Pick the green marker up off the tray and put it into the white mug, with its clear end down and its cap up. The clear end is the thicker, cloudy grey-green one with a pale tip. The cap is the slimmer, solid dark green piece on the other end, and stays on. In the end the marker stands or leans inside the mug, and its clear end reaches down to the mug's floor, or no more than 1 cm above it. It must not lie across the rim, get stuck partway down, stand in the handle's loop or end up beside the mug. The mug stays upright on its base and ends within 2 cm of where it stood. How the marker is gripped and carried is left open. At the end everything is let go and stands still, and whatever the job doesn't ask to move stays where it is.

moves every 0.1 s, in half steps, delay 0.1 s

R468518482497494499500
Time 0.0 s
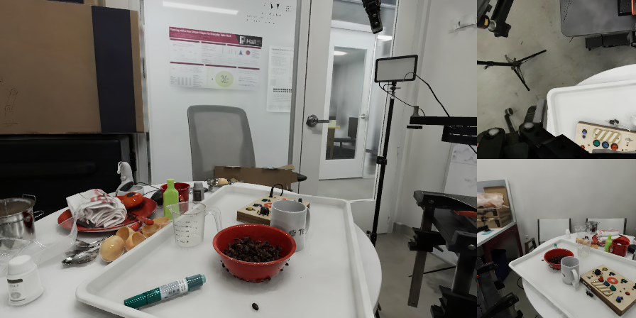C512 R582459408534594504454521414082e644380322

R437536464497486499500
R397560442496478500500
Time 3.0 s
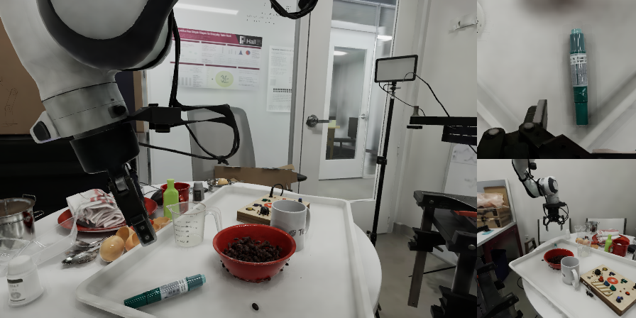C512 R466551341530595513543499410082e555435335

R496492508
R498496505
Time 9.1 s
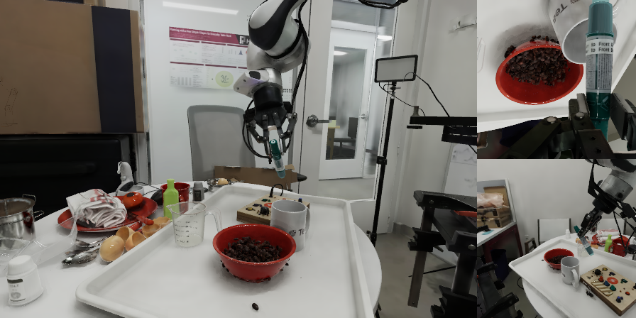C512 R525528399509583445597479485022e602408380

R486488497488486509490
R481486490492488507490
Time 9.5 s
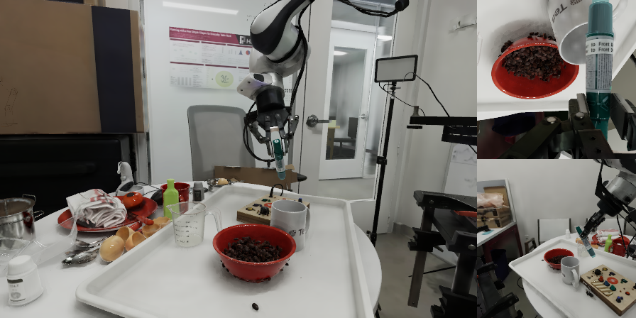C512 R525528401509580441598482490022e603410383

R493490498497494503490
R496494501
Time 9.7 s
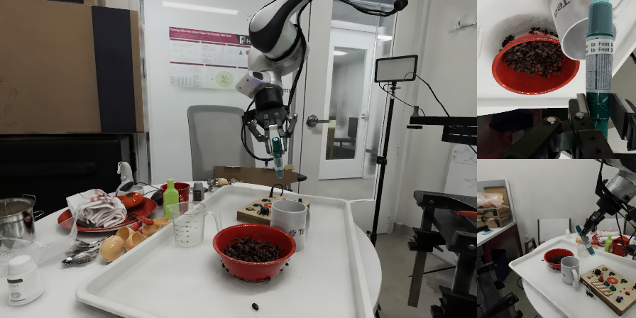C512 R524527400509580441598483492022e603410383

hold
hold
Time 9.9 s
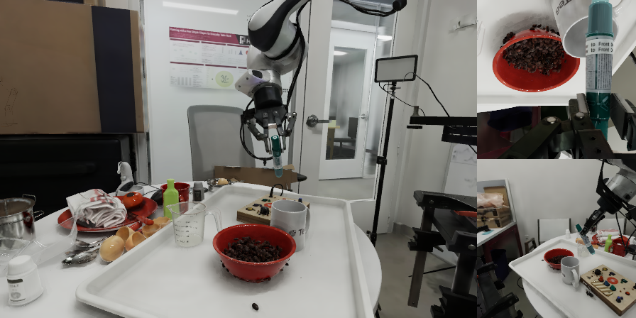C512 R524526400509580440598483493021e603411383

hold
hold
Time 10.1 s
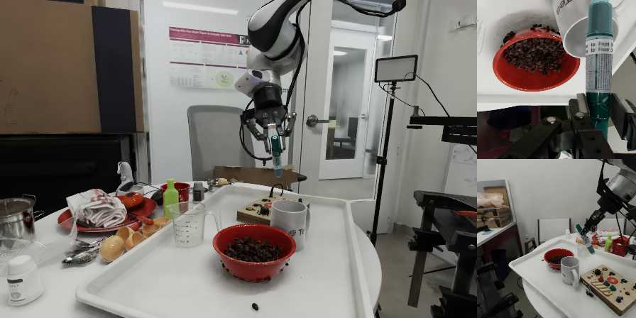C512 R524526400509580440598484494021e603411383

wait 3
R517494460489488504490
R534486419476478511490
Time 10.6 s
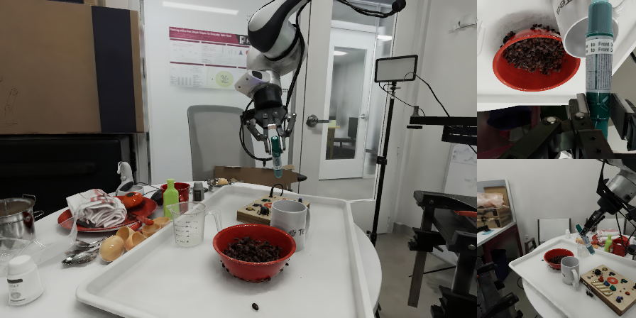C512 R524526400510579440598484494021e603411383

R544496394467470514490
R551508385461468517490
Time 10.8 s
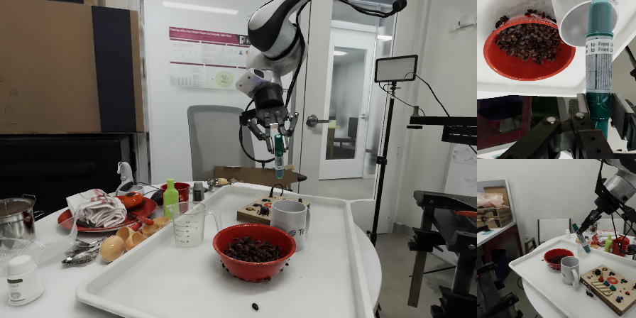C512 R525525395512576436599486502021e603411383

R546534412465470515490
R538554437467474514490
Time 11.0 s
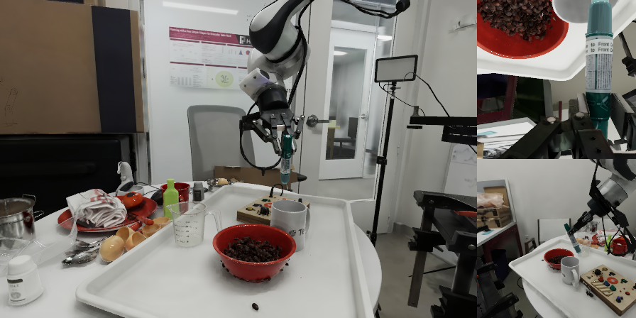C512 R529526387515570430599490512021e604411384

R525572469474482512490
R514582493480486510490
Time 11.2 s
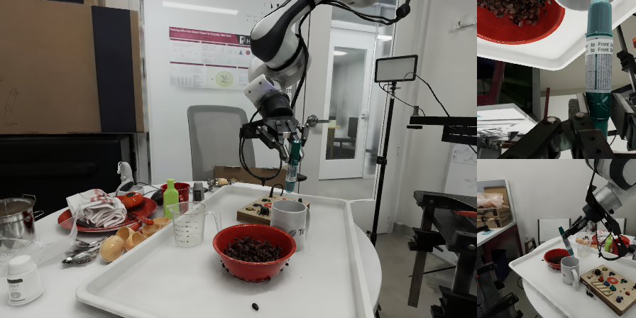C512 R531529382517565426598495519021e604414386

R509588512488490507490
R504590522494494502490
